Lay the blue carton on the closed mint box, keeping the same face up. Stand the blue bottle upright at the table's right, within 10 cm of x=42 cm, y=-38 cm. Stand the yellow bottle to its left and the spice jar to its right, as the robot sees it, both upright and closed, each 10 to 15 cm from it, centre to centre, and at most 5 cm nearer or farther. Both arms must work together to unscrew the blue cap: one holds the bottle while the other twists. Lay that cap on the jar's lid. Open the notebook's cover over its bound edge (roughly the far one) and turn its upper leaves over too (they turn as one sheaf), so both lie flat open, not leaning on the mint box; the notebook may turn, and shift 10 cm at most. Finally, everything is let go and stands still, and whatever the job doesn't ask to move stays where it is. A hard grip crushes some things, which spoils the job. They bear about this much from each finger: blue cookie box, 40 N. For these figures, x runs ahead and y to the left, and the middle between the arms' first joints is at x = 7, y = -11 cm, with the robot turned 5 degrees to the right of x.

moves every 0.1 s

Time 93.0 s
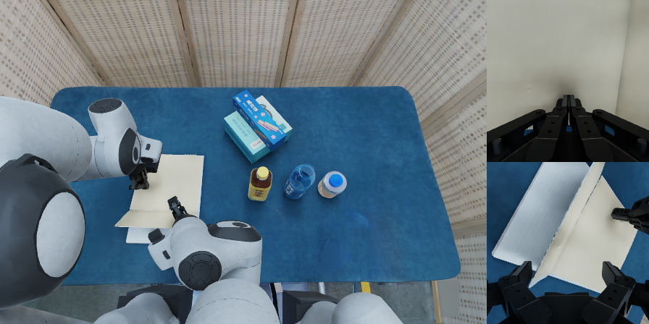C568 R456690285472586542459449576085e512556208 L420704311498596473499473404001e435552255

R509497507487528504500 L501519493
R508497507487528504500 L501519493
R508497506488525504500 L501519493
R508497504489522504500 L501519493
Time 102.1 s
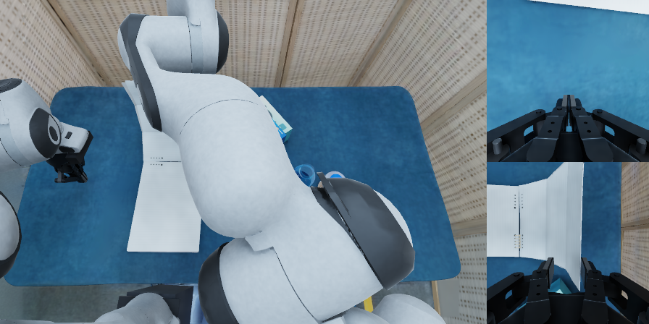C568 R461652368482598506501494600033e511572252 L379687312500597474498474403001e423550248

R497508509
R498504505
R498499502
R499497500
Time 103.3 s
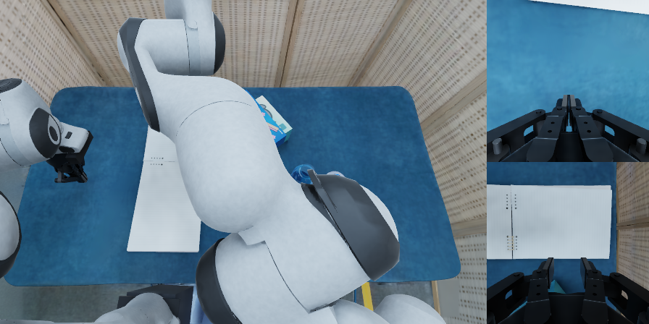C568 R460654370483598508501493600033e510574253 L379687312500597474498474403001e423550248

R501499497
R501499497
R501499497
R501500497
R501500497
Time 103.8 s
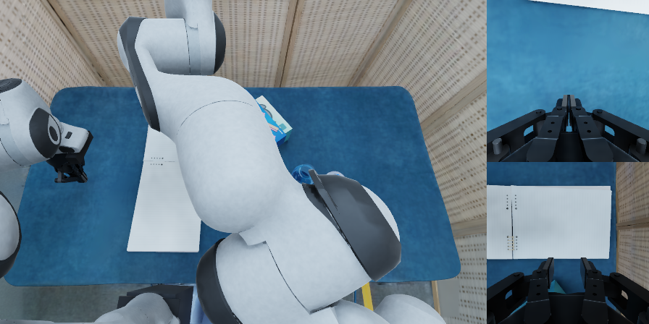C568 R460654370483598508502493600033e510574253 L379687312500597474498474403001e423550248

R501501497
R500501498
hold
hold
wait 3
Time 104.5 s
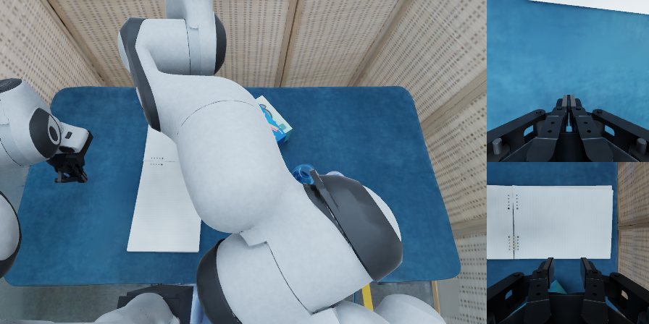C568 R460654370482598507502493600033e510574253 L379687312500597474498474403001e423550248

R501499500500500499540 L499498500499500500540
R501498500500500499540 L499496500499500500540
R501498500500500499540 L499490500499500500540
R501498500500500499538 L499484500499500500540
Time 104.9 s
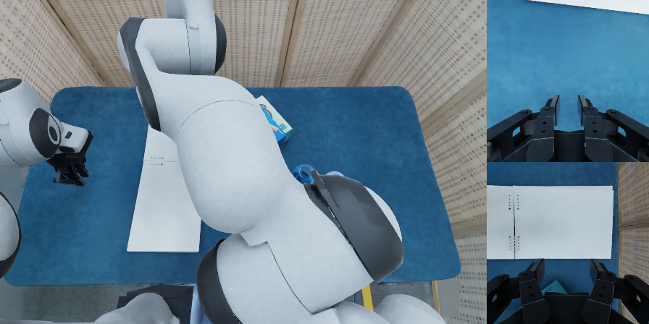C568 R460654369482598507502494600060e510573253 L379687312500597475498475403028e423549248

R501490501500500499529 L499477500499500500540
R501483501500500499520 L499473499499500500540
R501470498500500499510 L498471498499500501540
R501459496 L497471497498500501534
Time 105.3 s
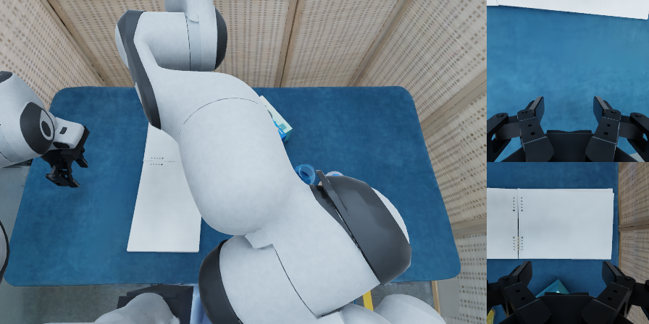C568 R460649368481598506501495600085e511572252 L380681313501597476498476403064e423548244

R501465497 L497477496498500501525
R501466490 L496478496497500502516
R501469483 L495478496497500502507
R501470476501501497500 L495480496497500502500
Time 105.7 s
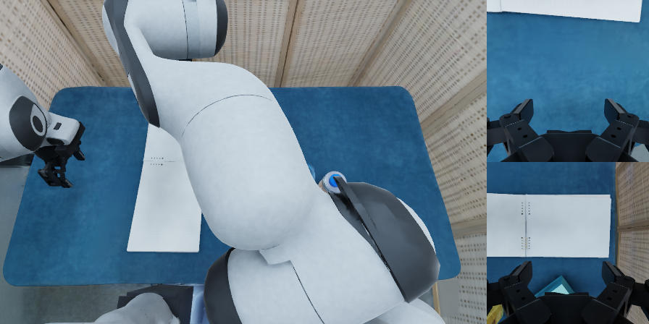C568 R459638365481598506501494600084e514567249 L380676312501597476498476403085e424546240

R502470470 L495482497497499502500
R503471467e519471473 L495487496497499502500
R504474468e521472475 L495491496497500502500
R505479473 L495493496497500502500
